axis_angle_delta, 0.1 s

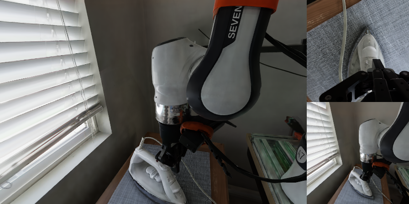R 328 10 151, 0 0 -100, 46 89 0, 1. Camera 256 336 494, 33 -87 -37, -94 -32 -8

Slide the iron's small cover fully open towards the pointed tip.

position: -0.9 0.3 -2.7; rotation: 0.79 0.41 0.45 1.1; gripper: 0.0
